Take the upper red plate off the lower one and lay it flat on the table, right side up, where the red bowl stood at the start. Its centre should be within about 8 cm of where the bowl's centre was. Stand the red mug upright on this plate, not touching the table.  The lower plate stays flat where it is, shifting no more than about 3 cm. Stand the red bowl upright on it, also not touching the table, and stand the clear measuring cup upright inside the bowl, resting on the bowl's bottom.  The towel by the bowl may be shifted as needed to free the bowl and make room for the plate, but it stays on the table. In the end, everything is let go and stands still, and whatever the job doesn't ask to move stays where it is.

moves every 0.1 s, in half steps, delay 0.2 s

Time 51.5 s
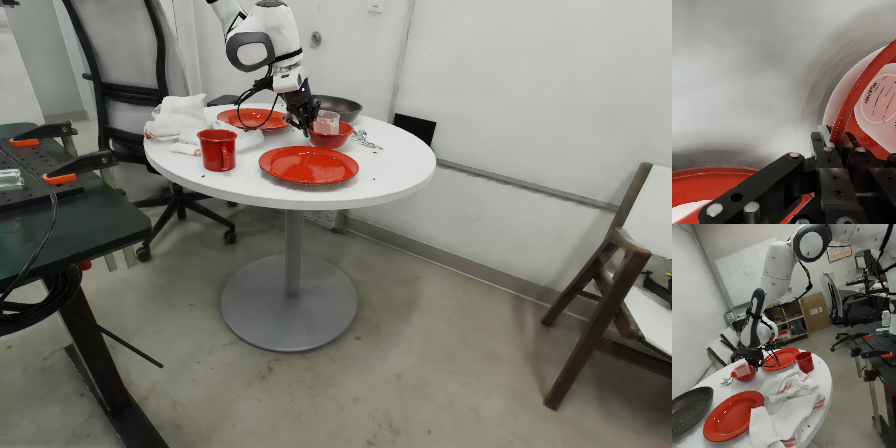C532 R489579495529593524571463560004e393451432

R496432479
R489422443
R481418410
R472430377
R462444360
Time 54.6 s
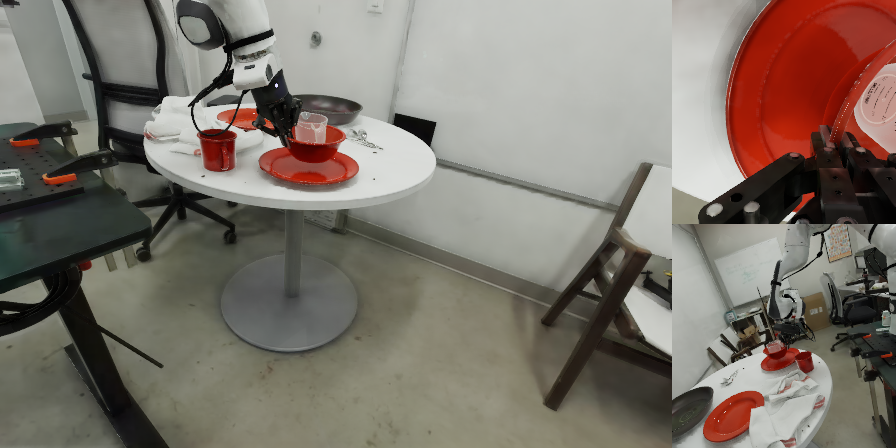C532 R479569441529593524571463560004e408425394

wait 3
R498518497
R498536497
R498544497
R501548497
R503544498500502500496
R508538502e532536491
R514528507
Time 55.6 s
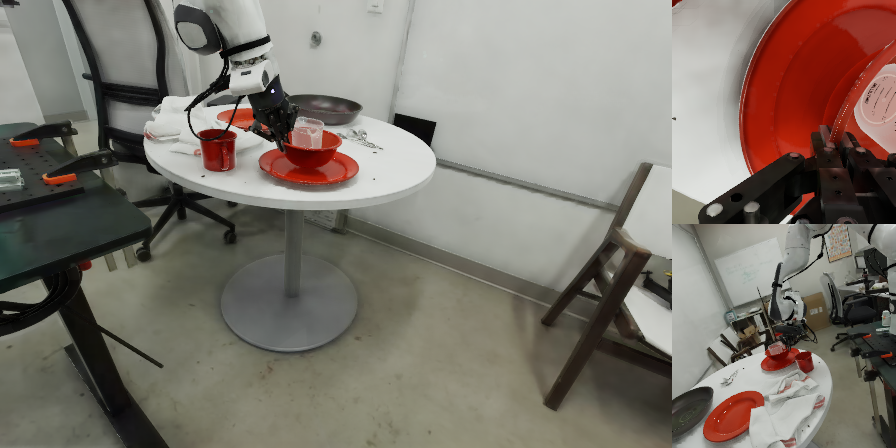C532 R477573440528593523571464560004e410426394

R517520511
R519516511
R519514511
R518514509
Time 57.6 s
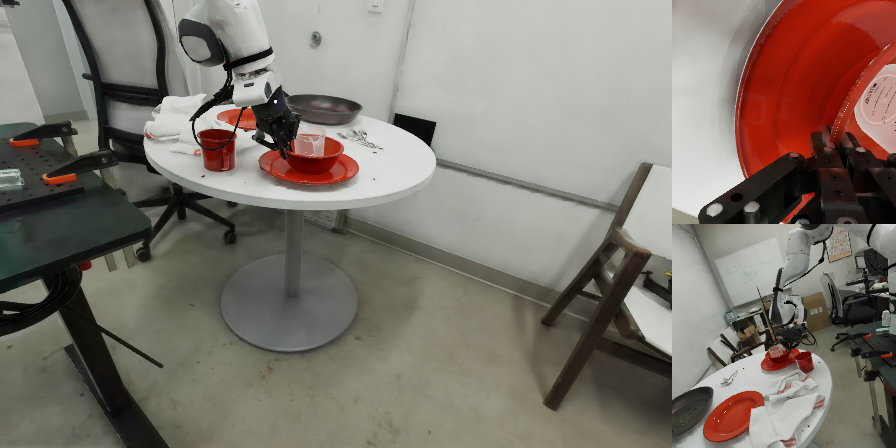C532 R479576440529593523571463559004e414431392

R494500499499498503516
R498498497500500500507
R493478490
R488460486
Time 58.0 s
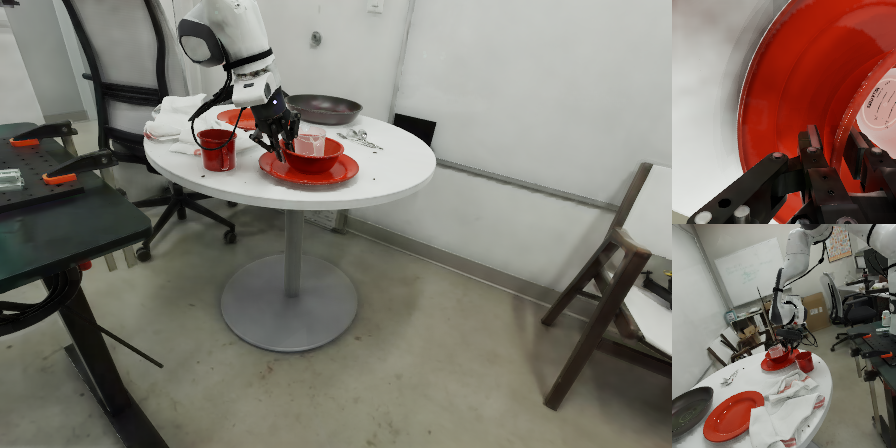C532 R479577441528593523571463560021e413430393

R470430479498500501500
R451402473498500504500
R414402475492500510500
R412414484492502510500
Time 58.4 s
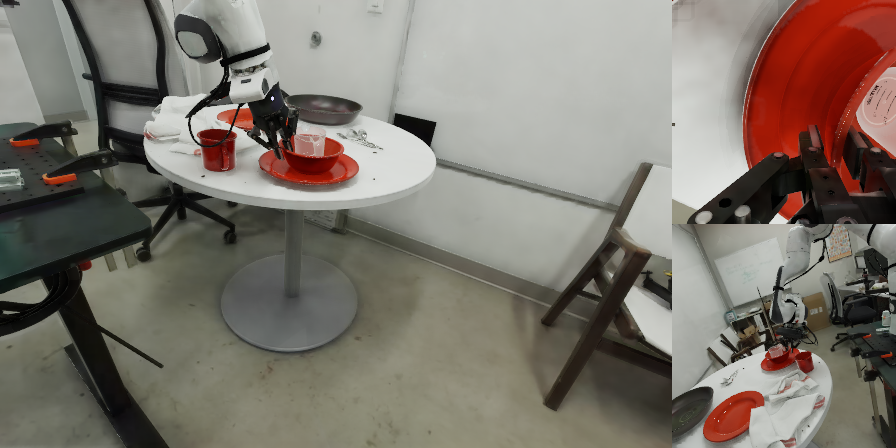C532 R477573439528593523571464561020e409426394

R387424493490502514500
R400442497493502512500
R380456496488502518500
R405470491490500514500
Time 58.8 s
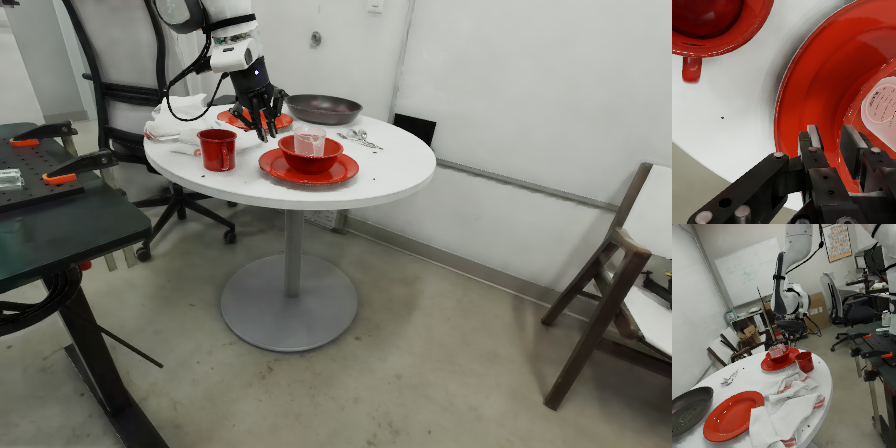C532 R464563438522596518573471562020e393415400

R379472491484500520500
R356478497482500524500
R335482501480500528500
R355496505484500523500
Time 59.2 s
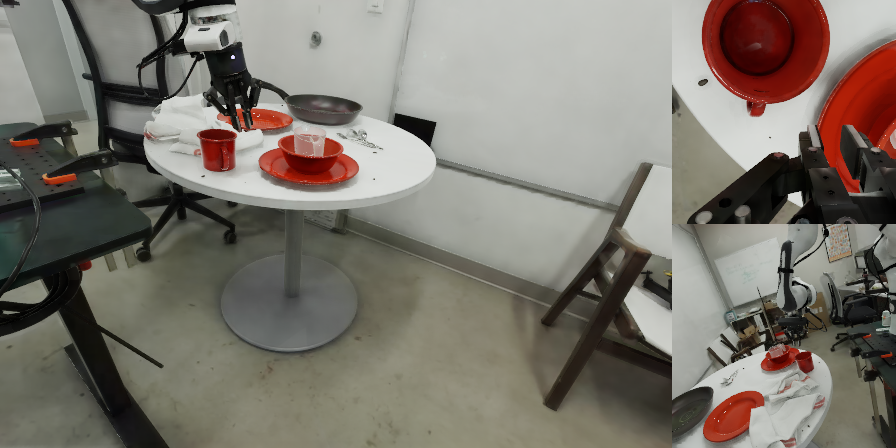C532 R451560438515598512575481563020e381409404

R386510501489500517500
R437510496495500511500
R476506492497500507500
R497498495
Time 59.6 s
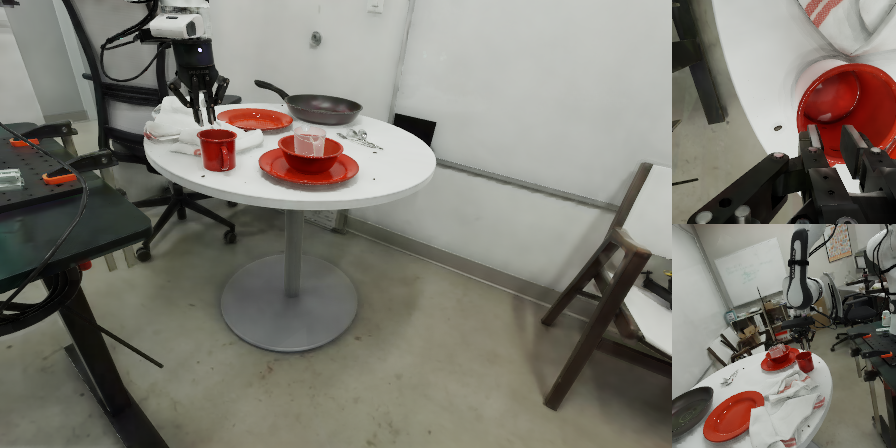C532 R429561440504600503577496564020e370405404

R502496499
R504494502
R502494503
R502494503
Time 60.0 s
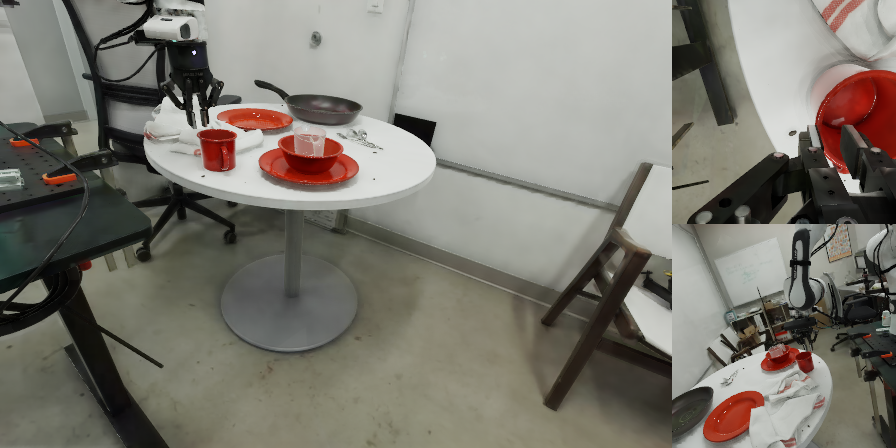C532 R428562438503600502577497564020e369405405

R503494505
R503496505
R504496502
hold
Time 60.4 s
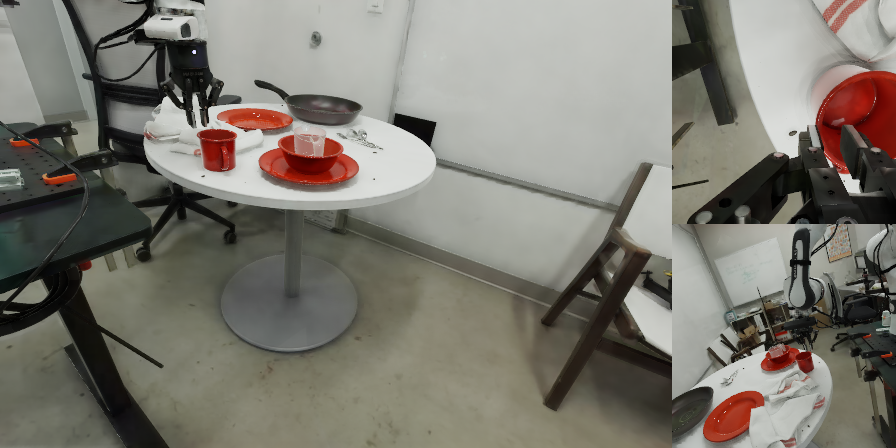C532 R428562439502600502577497564020e369405404

hold
hold
hold
hold
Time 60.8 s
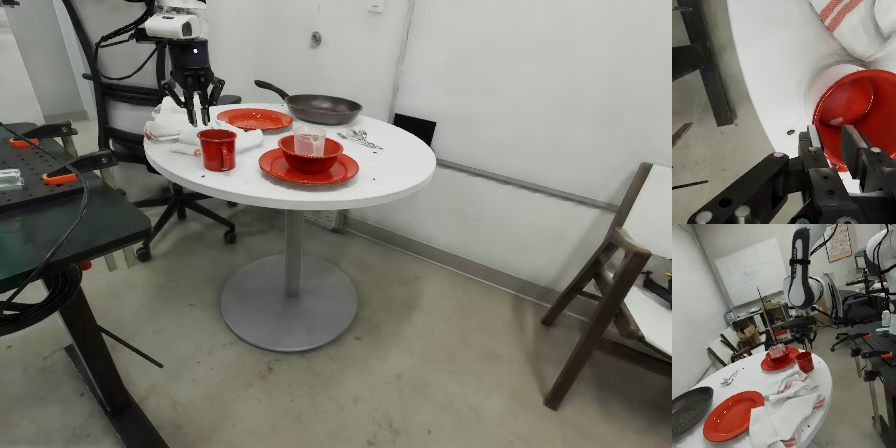C532 R429561439502600502577497564020e370405404

hold
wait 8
R496522498501500497519
R491542494501500497519
R496560493501500497516
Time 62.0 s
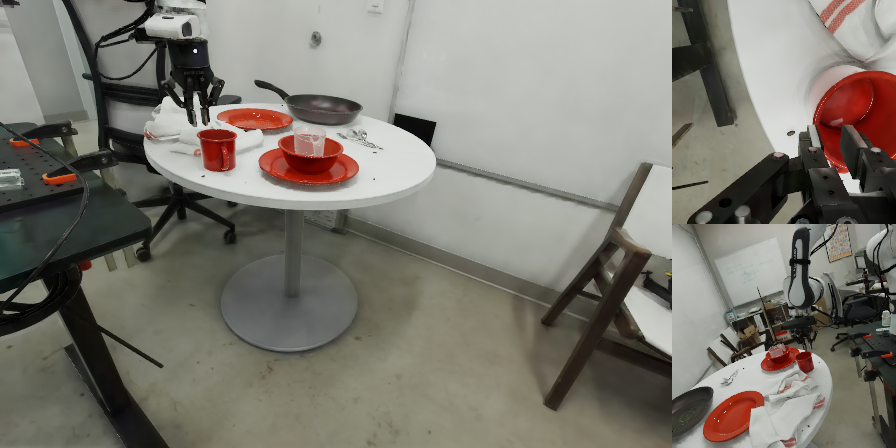C532 R428561439502600502577497564022e370405404

R503572491499500496508
R511568491497500495500
R516562495497500495500
R515544497497502495500
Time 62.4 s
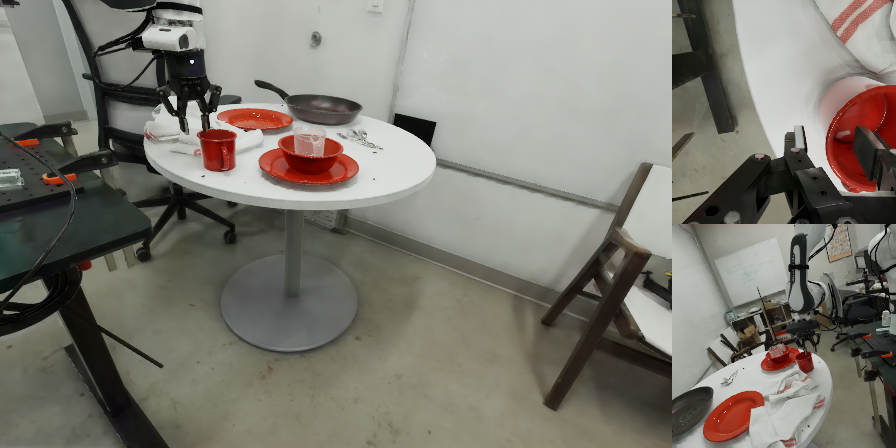C532 R426568439500600504576497565039e374408407

R514530500498502494500
R513518498498502494500
R511512498500502493500
R511510495500502493500
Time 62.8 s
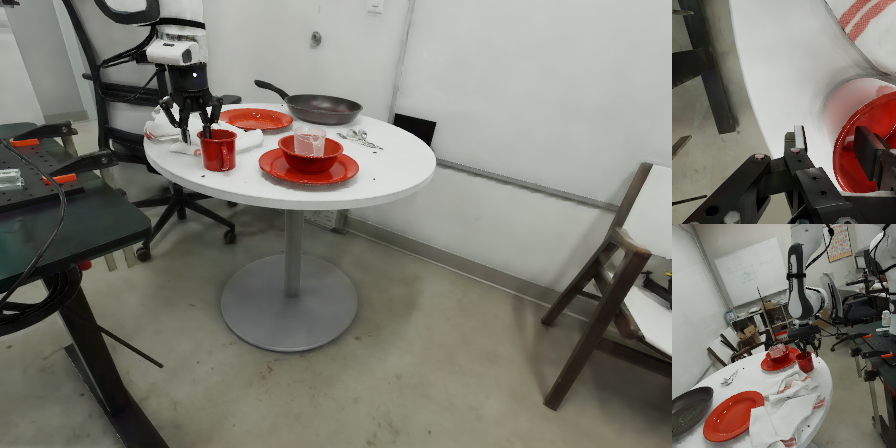C532 R426572439500600503576498565039e377411410

R509510496498502494500
R508510494
R505508497
R504506499
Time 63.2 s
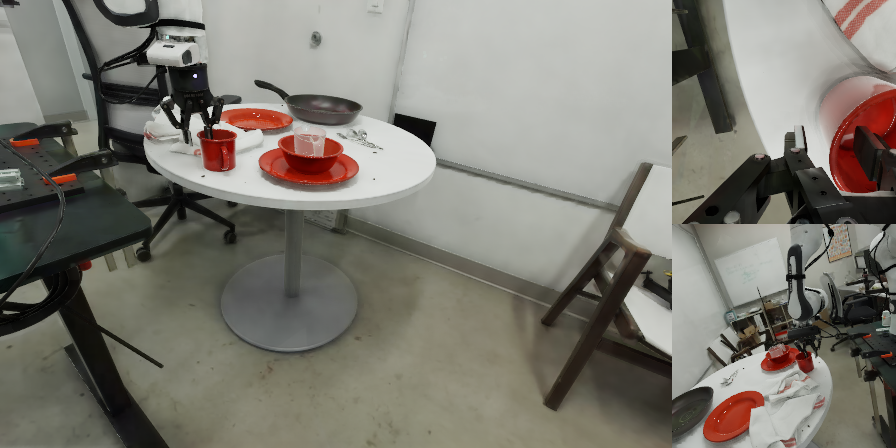C532 R427573438502600503577497564039e377412411

hold
hold
hold
hold
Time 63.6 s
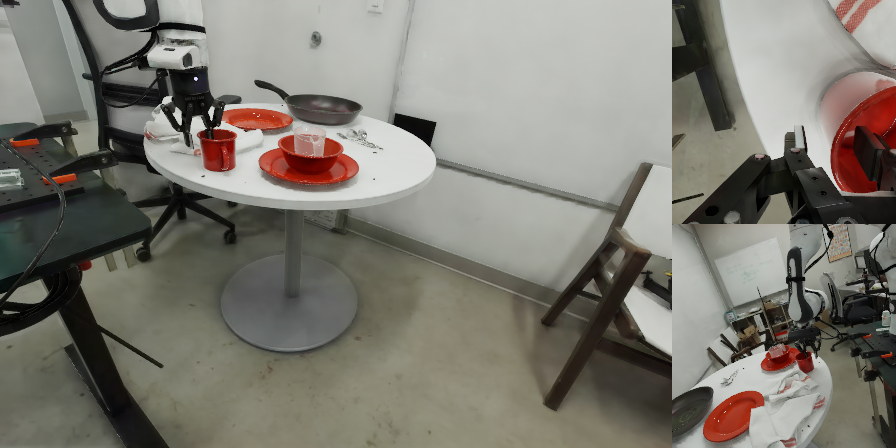C532 R428574438503600502577497564039e377413412

R501496497
R501498497
hold
hold
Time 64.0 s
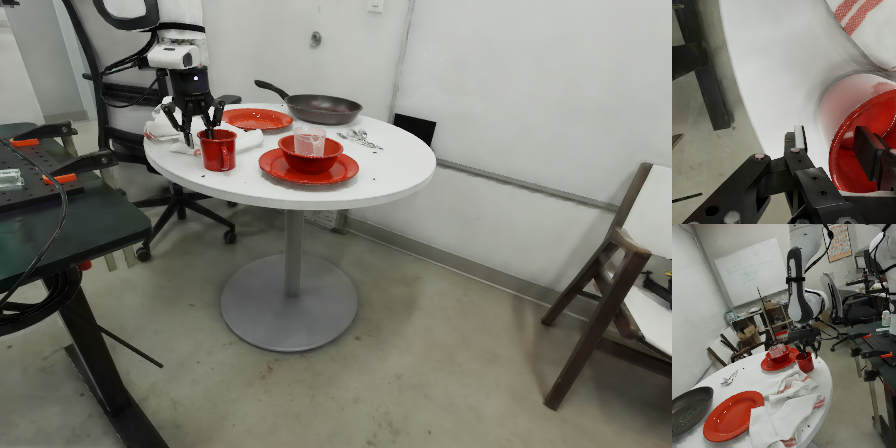C532 R428574439503600502577496564039e377413412

hold
hold
R497498499500500500461
R497498499500500500461
R497498499500500500463
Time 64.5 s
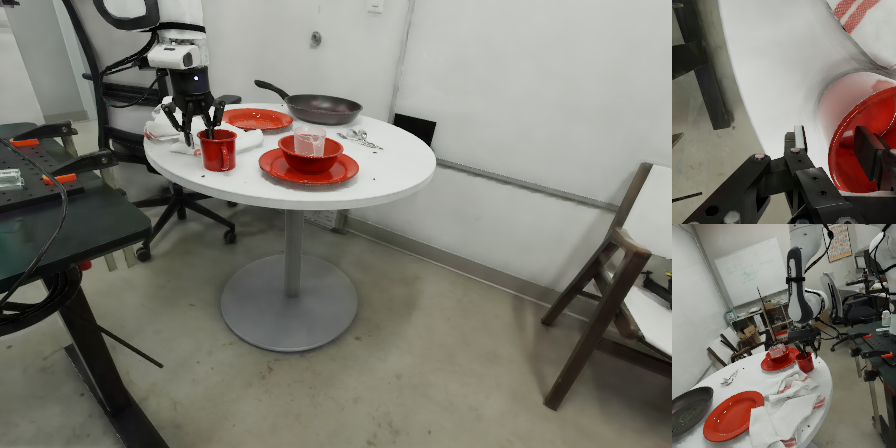C532 R428574438503600502577496564038e377413412

R497498499500500500473
R499498498500500500481
R498498497500500500491
R498486497501500502495
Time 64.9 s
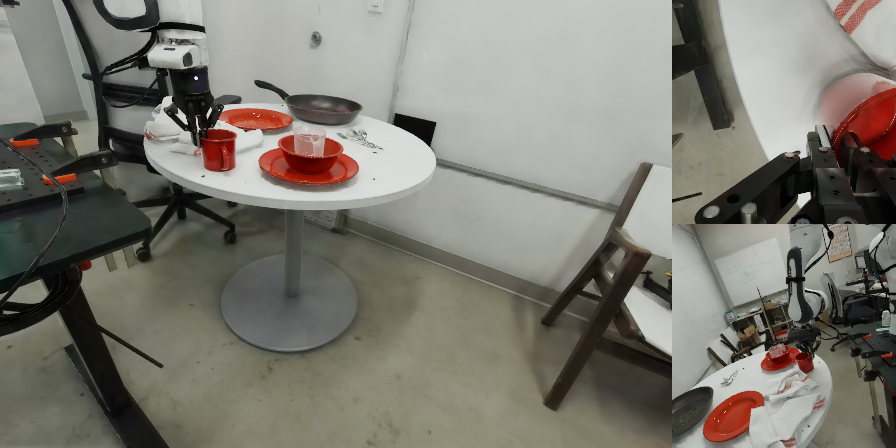C532 R428574439503600502577496564007e377413412

R499474498501500502495
R497446502501500502495
R494418509
R489388538502498503495
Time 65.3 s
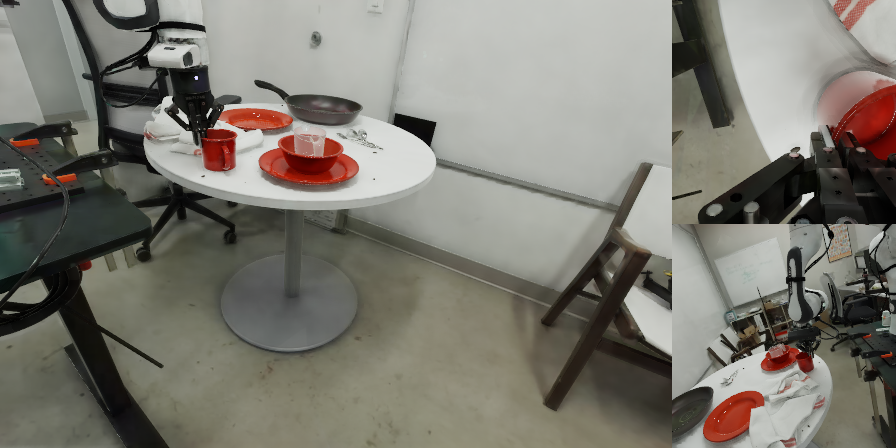C532 R429572438504600501577496564004e375411411

R483370564
R480384604503496505495
R481408630503494505495
R491444653502494503495
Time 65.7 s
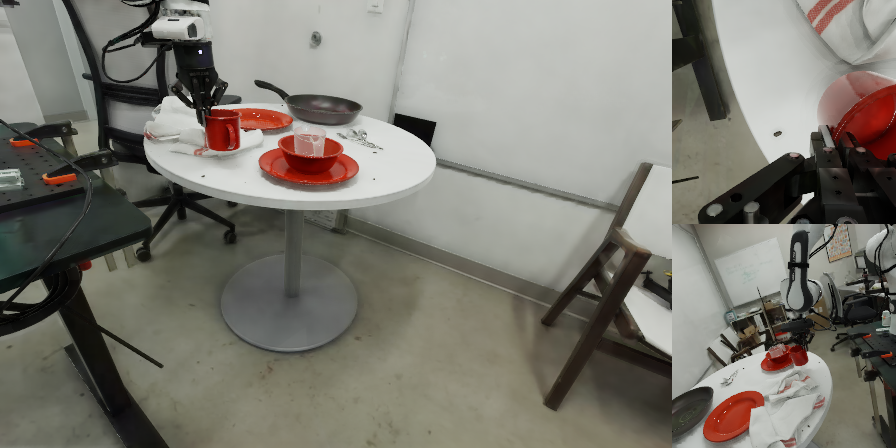C532 R430557446505600502575496566004e367406406

R503472661499494503495
R514494666496492501495
R517512671493492500495
R519522674493492500495
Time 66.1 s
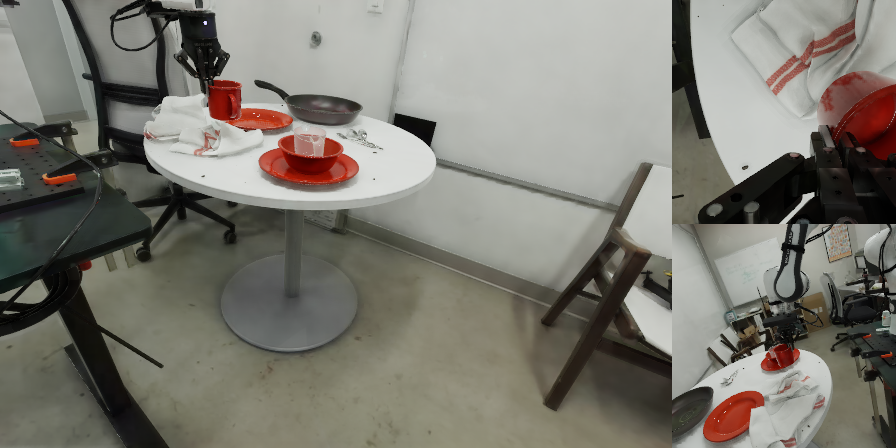C532 R427549465502600506573494568004e363404405

R520528679493494500495
R521528680493494500495
R522528682496494501495
R523534684497494502495
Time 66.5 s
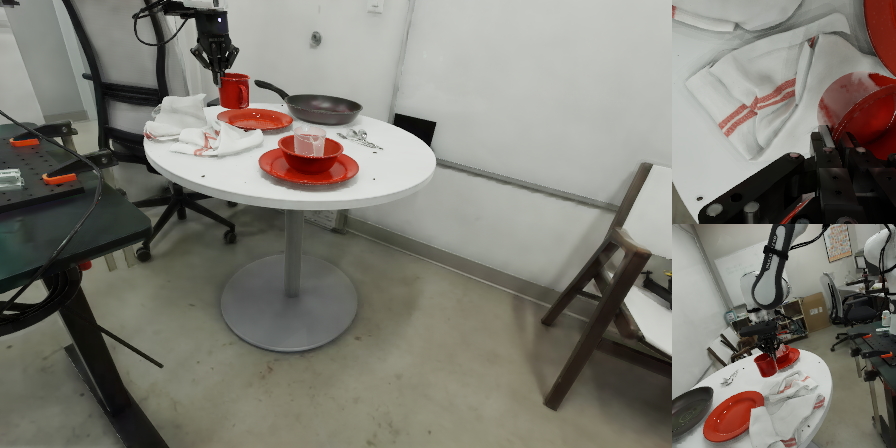C532 R427548493503600504568495573004e362414419

R525540683497494502495
R524560666498496504495
R525580654
R522594610498500504495
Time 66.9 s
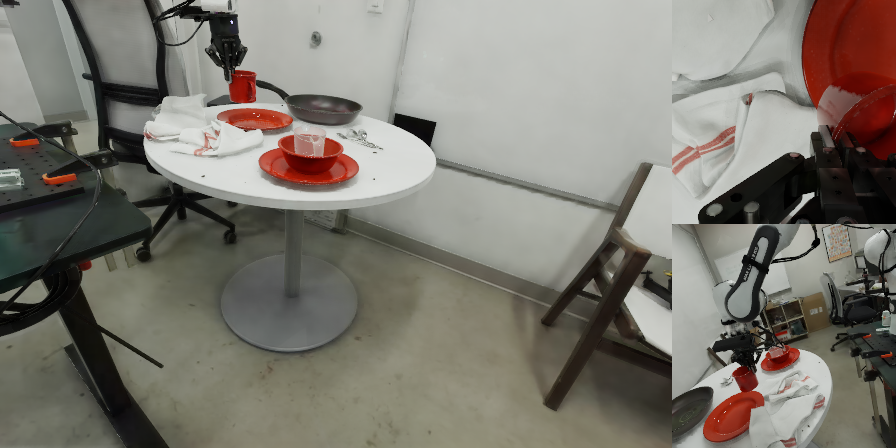C532 R427550518504600504564494576004e364427431

R523600574
R520576542
R517546525499504506495
R512520518499504506495
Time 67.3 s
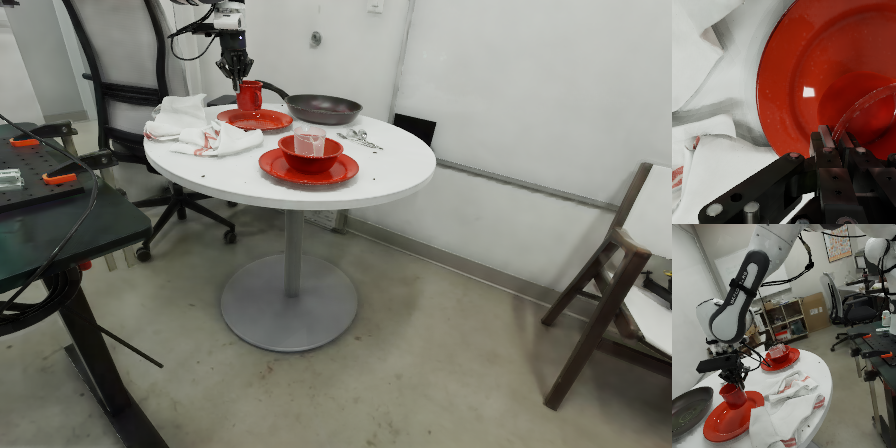C532 R429562529504600503563495578004e366440439

R508504516502504506495
R506502513500504507495
R506504508500506507495
R506508506499504506495
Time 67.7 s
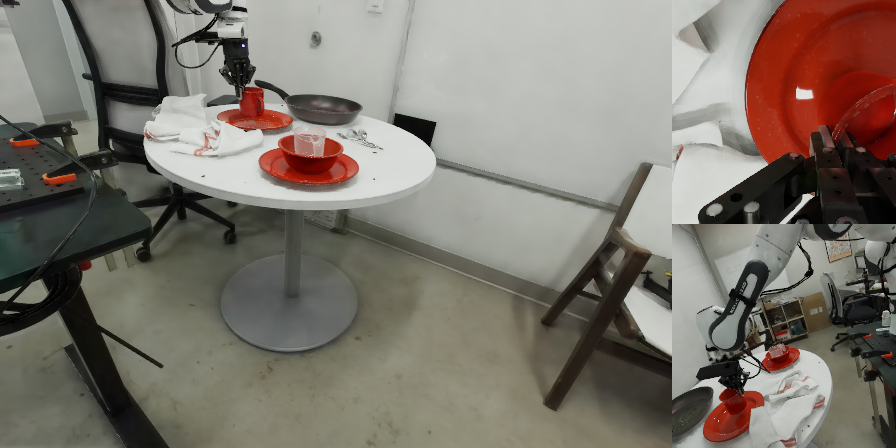C532 R430564531504600503563495578004e368444441

R507508503
R503508501
R498504501
R496502501
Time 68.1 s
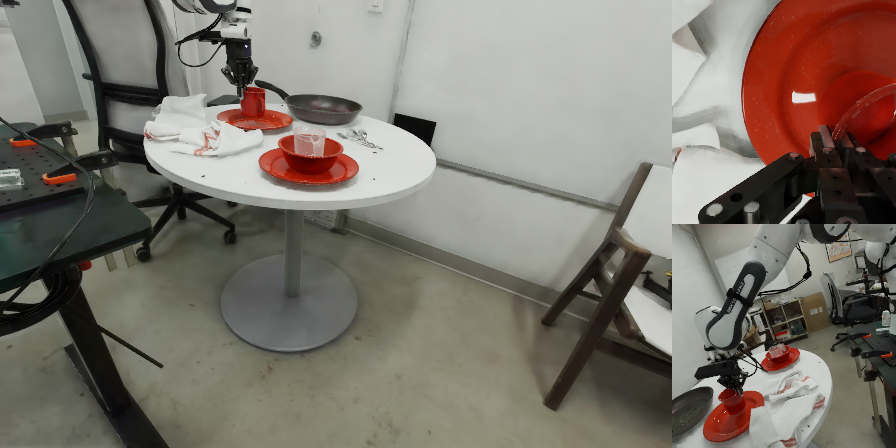C532 R431565532502600503564497577004e370445441

hold
hold
R501496497
R501496497
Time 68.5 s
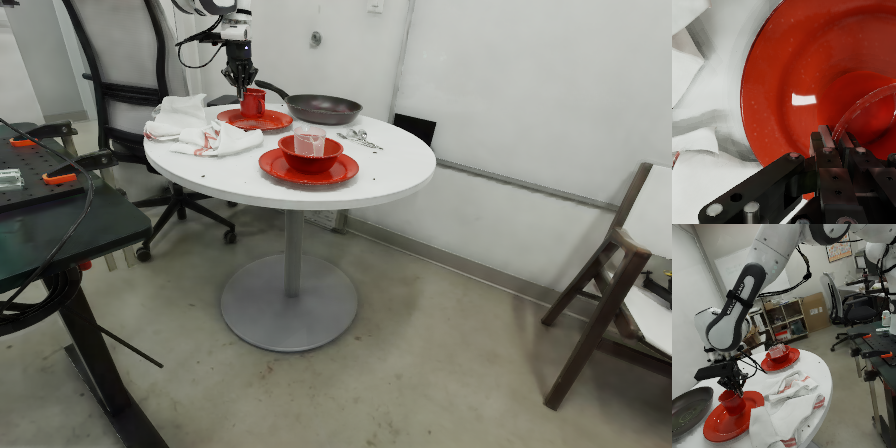C532 R430565532501600503564497577004e370447441

R501496497
R501498497
R501498497
R501498497
R499520496
R498542494
R498550494
R499552496
R502536503
R505522511505500497495
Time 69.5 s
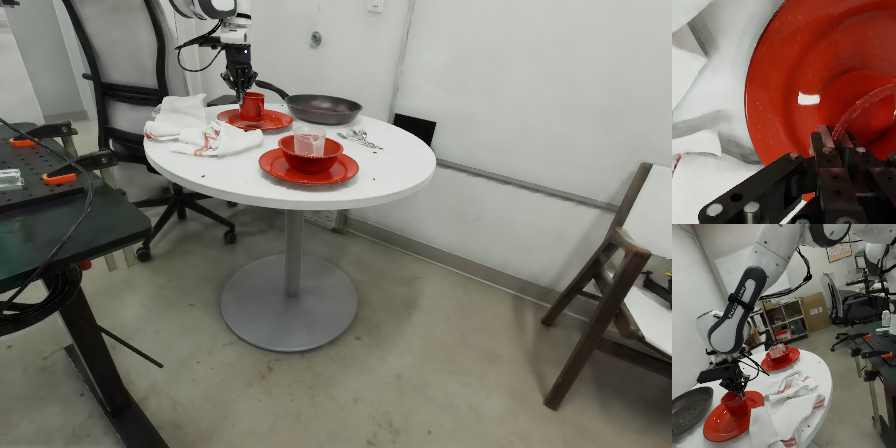C532 R430570530501600501564499577004e370448442

R504510514507500496495
R505506516507502496495
R504506514505502497495
R503508512505500497495
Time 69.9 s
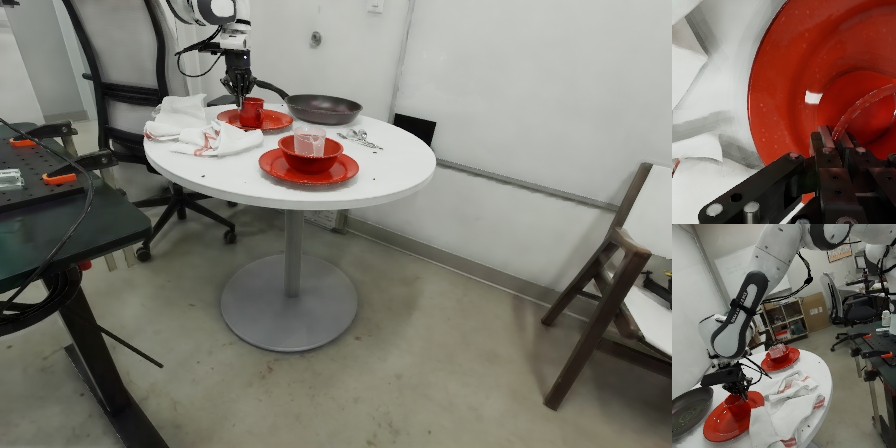C532 R430572530501600500564499577004e370449442

R504508509
R502508506
R501504502
R501502502
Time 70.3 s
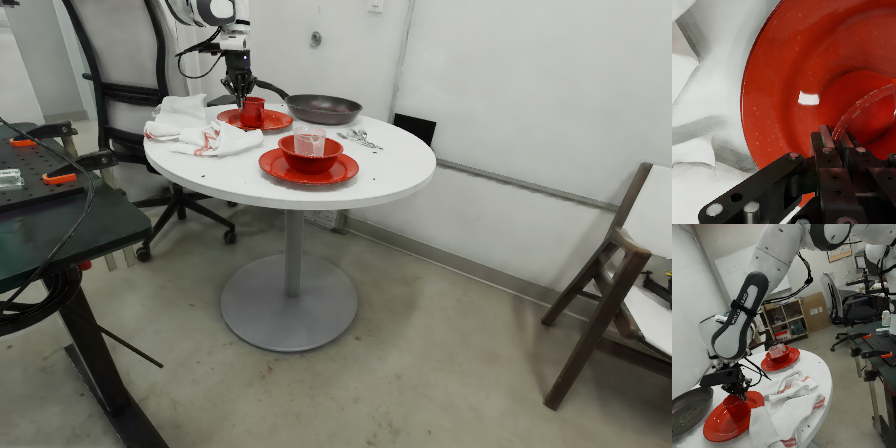C532 R430572531503600502564496577004e370450442

hold
hold
R500500500501500502540
R500500500501500502540
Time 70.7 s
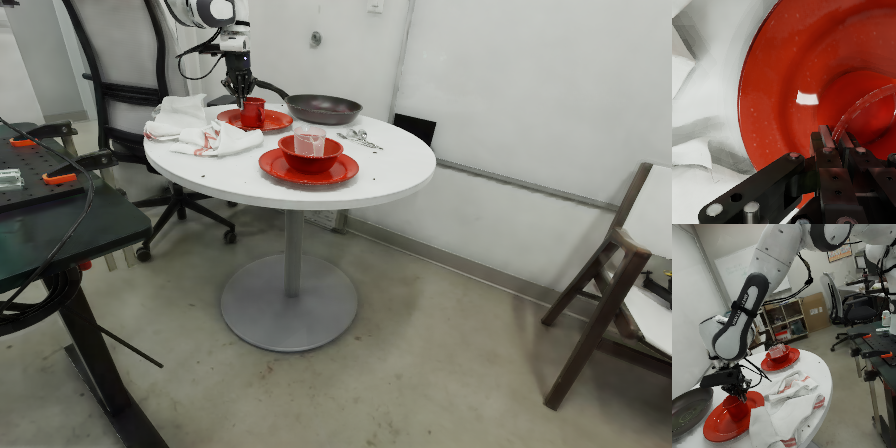C532 R430572531503600503564496577004e370450442

R500500500501500502540
R499500498501500502540
R499480498501500502540
R499458498501500502540
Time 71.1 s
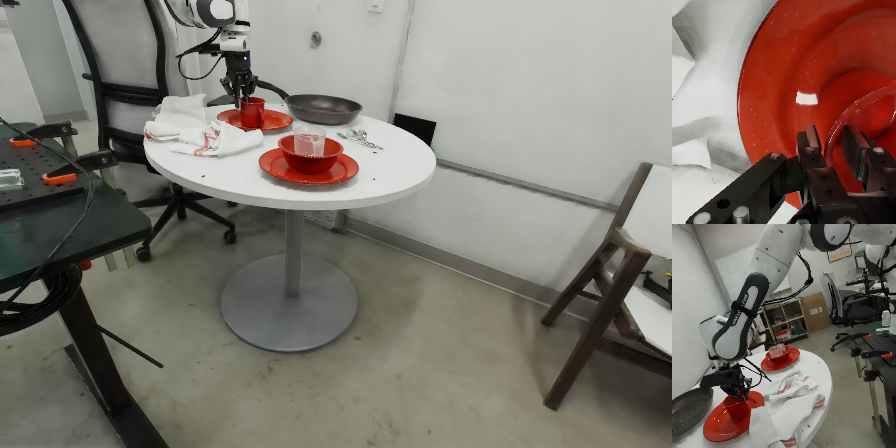C532 R430572532503600503564496577031e370450442

R499418496499498503540
R499382491499496503539
R507348460497478502530
R515328425492460503522
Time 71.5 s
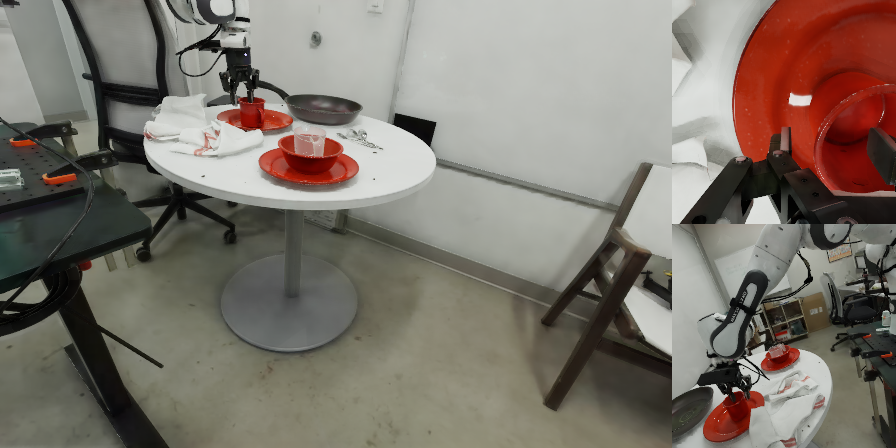C532 R431568534504600505564494577061e370447441

R526340380489436502513
R532358349488418503505
R533390329488406503500
R529414320488400503500
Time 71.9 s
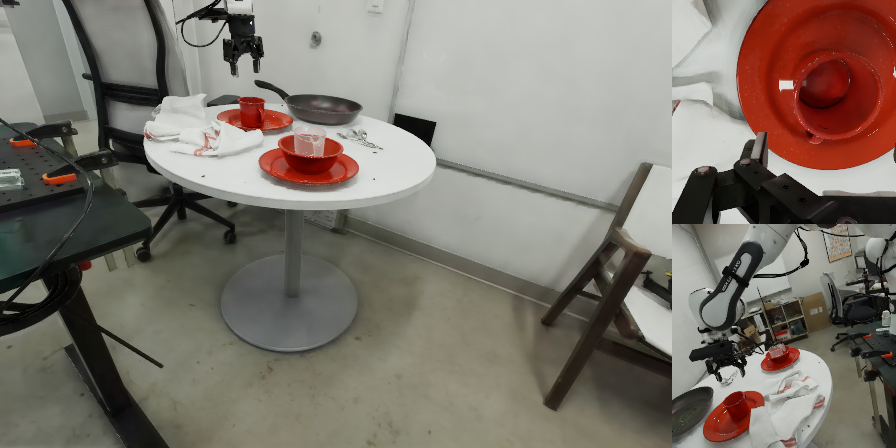C532 R437544528504600506543493590087e371433433

R522428323489396505500
R518432328489394505500
R516432336491396504500
R515432341491398504500
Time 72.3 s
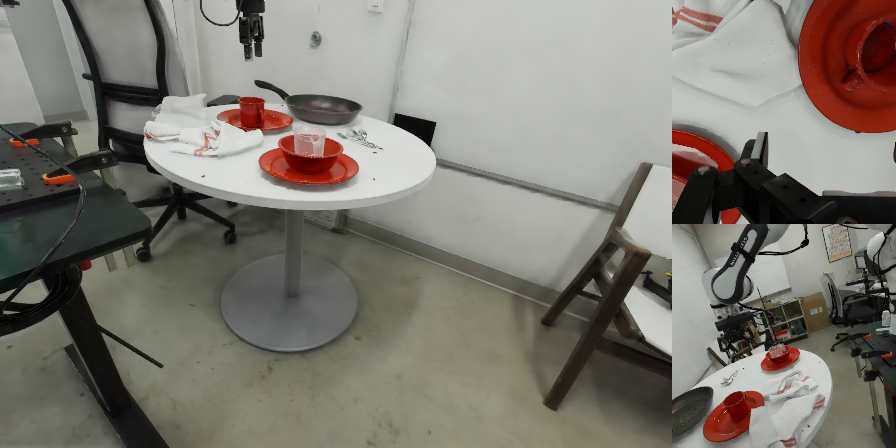C532 R447533507503600503496497600087e374419420

R505442362491412504500
R498452381491426504500
R485468416493450504500
R478482445493470504500
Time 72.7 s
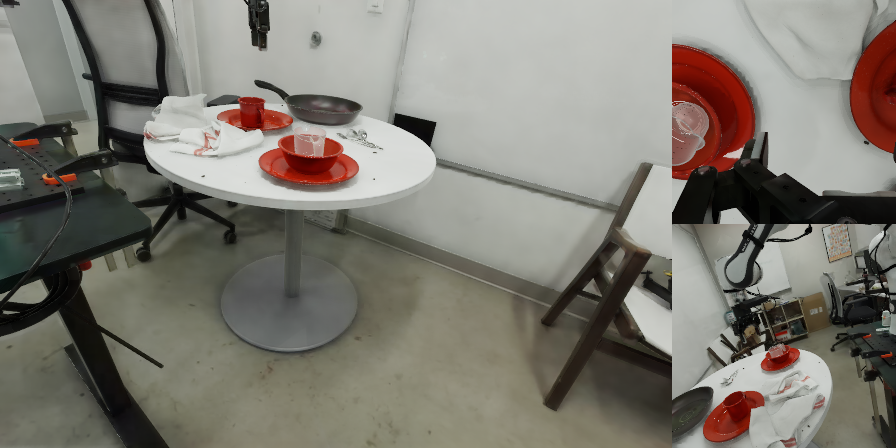C532 R453524489502600502454499589087e376411410

R473492463495484503500
R474496472494490502500
R477498472494492502500
R482496473494492502500
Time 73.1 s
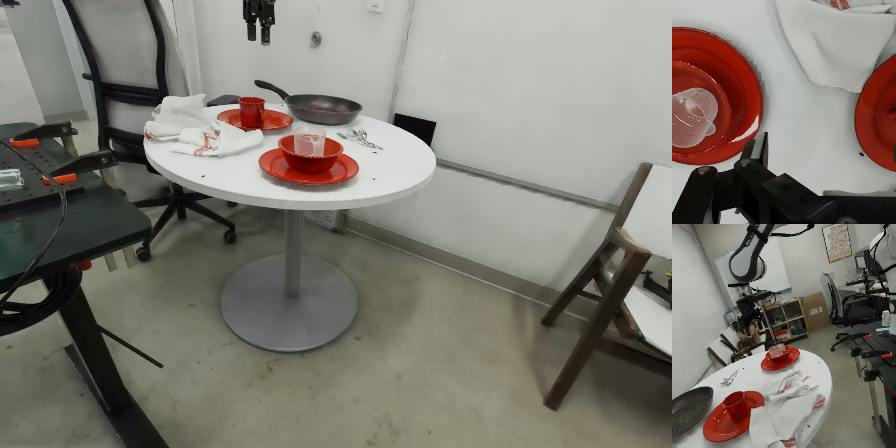C532 R453523486501600502446499584087e376408405

R486494476497494502500
R491492482
R495494489
R497498495
